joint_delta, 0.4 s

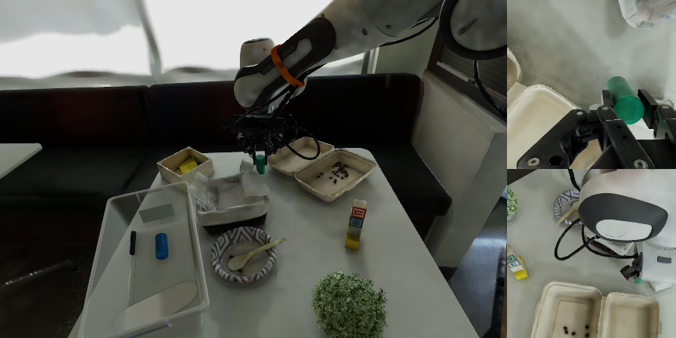R joints 1 50 -8 -77 8 128 49, 743 -63 78, 2 1 -100, 86 51 2, 28. Camera 291 481 544, 54 -61 -57, -78 -63 -7

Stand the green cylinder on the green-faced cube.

R530304490254479537511473
